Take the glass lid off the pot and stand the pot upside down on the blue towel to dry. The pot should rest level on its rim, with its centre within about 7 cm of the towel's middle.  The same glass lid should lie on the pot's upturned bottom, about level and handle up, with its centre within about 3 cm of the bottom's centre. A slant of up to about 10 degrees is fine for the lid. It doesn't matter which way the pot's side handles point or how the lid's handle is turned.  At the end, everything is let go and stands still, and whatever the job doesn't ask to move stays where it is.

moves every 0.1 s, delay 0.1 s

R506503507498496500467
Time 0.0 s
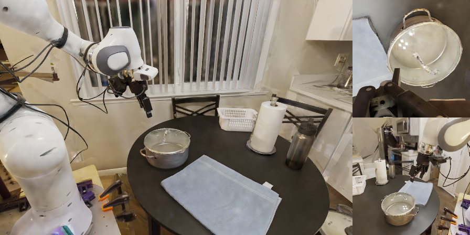C525 R469579426514597521453488588088e390477324

R512506513497492500467
R519509522494485500468
R526510529492480500479
R530511532491477501489
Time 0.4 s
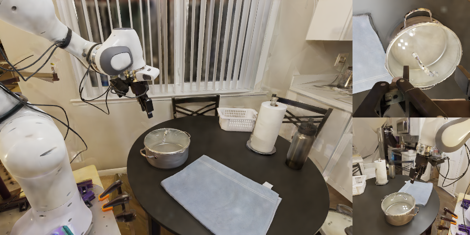C525 R470580428513597519446491584061e394476327

R532512532491476502500
R532513530491476503500
R530513528490475503500
R529513526490475503500
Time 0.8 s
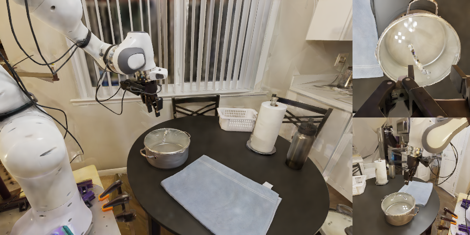C525 R477584436510599514428497570055e406473338

R528513526490475503500
R527514525491475504500
R526514524491477504500
R522511519493482504500
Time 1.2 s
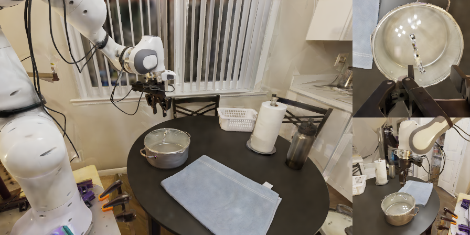C525 R483588443505600507414501550055e418473348

R519512515494486503500
R516511511496489503500
R513511508496491502500
R512509505497493502500
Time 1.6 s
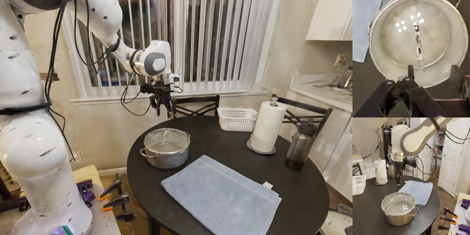C525 R486593448502600504408500538055e426475355

R511507504497494501500
R510506503497494501500
R510505503497494501500
R510505503497494501500
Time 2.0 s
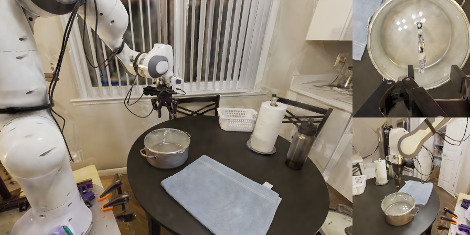C525 R488596449501600502406500533055e429476358

R509504502497495501500
R508502501498497501500
R507500500
R506498499
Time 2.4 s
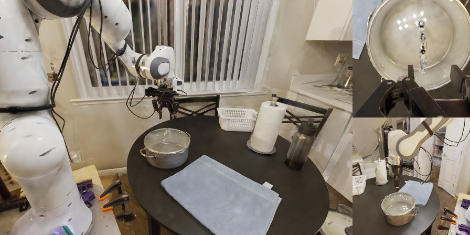C525 R489598450500600501405500531055e431477360

R506497499
R506497499
R505497499
R504499499
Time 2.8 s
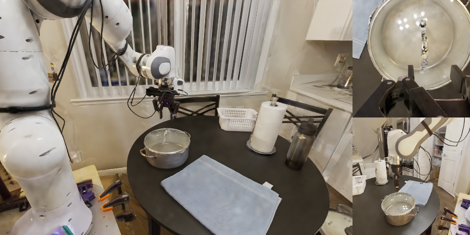C525 R489597450500600501405500530055e431477360

hold
hold
hold
hold
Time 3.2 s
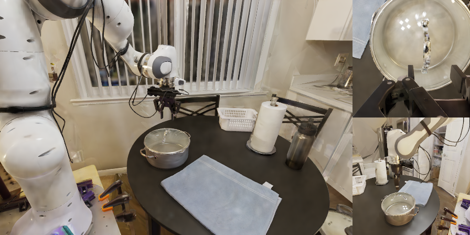C525 R490597450500600500404500529055e432478361

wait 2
R499514500500499500500
R498529501
R498535502500498499500
R498544503
R497549504
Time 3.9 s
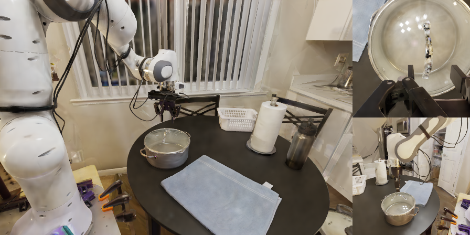C525 R491603449499600498404500528055e435479363

R496543504
R496535504
R497527504502502499500
R498518504502502498500
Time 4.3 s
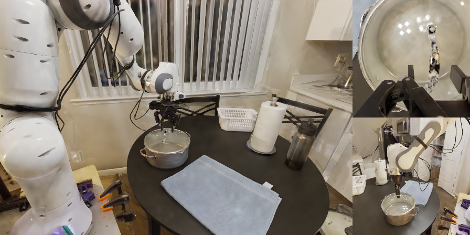C525 R490615450498600498403499525055e440482367

R498511503502503498500
R499506503502503498460
R499503503502503498460
R499501504503503497460
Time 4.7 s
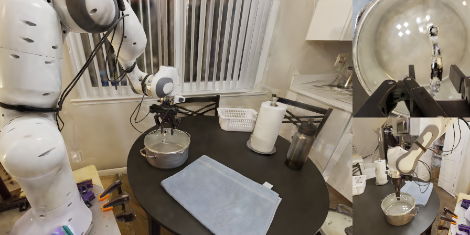C525 R490619450498600497403498525047e442484369

R499501504503503497460
R498502503502503498468
R497502501501502498478
R498502499501501499485
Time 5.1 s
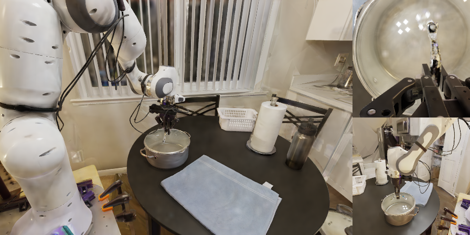C525 R490619451499600499404499526015e442483369

R498502499501501499485
R498502498501501499485
R497502498
R497502498
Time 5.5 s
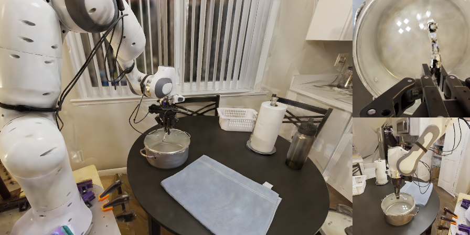C525 R490619451500600500404500527015e441483369

R497502498
R497502498
R497494497
R497487497
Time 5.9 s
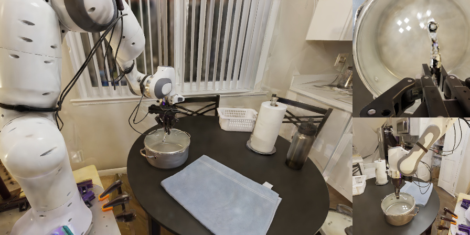C525 R490619451501600500404501527015e441483369

R497468498
R497449498
R498449499
R499453500
R499463502
